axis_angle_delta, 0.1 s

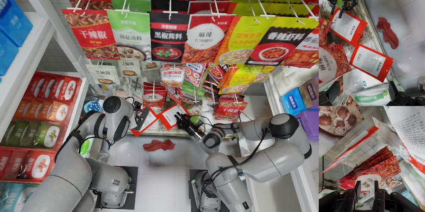R 430 -94 227, 70 71 8, -39 48 -79, 28. L 326 162 411, 27 -12 -95, -87 40 -30, 90. Camera -37 23 1277, 45 1 -89, 4 -100 1

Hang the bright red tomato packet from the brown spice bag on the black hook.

right position: -2.9 -0.3 -1.2; rotation: -0.87 -0.45 0.18 14.5; gripper: 2.8
left rotation: 0.81 -0.51 0.29 0.1
